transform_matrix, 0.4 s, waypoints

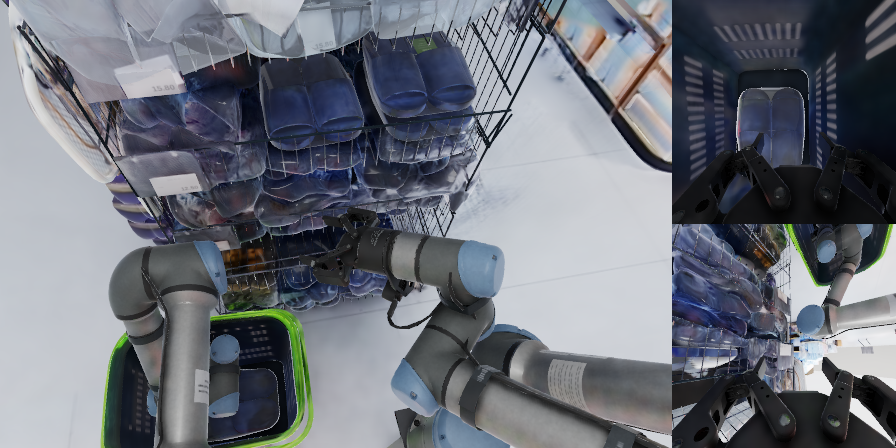R 351 -116 968, 55 72 -42, -79 61 1, 84. L 339 219 217, 2 26 -97, 100 -6 1, 83. Camera -26 -76 1634, 51 -11 -85, -20 -98 0
right matrix: -0.259 -0.793 0.552 0.351 -0.328 0.610 0.721 -0.116 -0.908 0.006 -0.418 0.968; gripper: 0.084
left matrix: 0.055 0.998 0.021 0.339 0.964 -0.059 0.259 0.219 0.260 0.006 -0.966 0.217; gripper: 0.083

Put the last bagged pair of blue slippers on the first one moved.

right matrix: -0.261 -0.792 0.551 0.351 -0.329 0.610 0.721 -0.116 -0.908 0.007 -0.419 0.968; gripper: 0.083
left matrix: 0.057 0.998 0.020 0.335 0.964 -0.060 0.260 0.215 0.260 0.004 -0.966 0.066
